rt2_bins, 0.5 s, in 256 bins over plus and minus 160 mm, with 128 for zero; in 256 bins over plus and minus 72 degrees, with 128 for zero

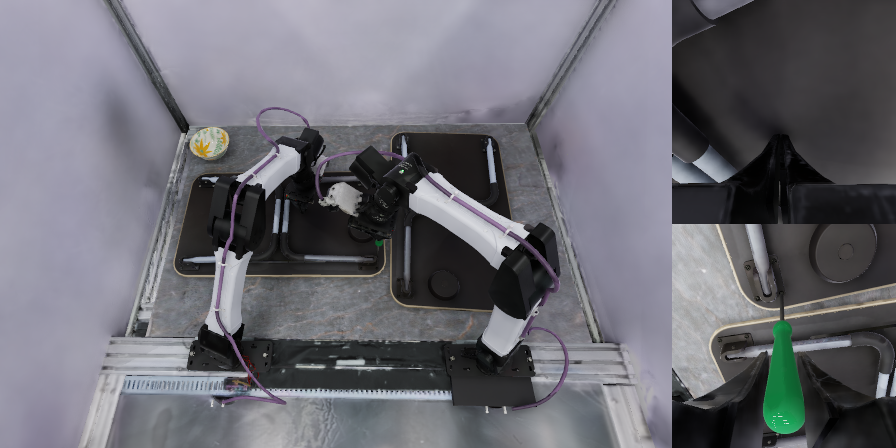R 264 -44 166, 8 31 -95, 98 -19 2, 21. L 414 155 23, 10 -3 -99, -35 -94 -1, 0. Camera -134 17 944, 47 4 -88, 2 -100 -3

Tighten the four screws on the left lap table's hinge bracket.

0 130 127 125 129 129 92 255 128 128 128 128 128 128 255
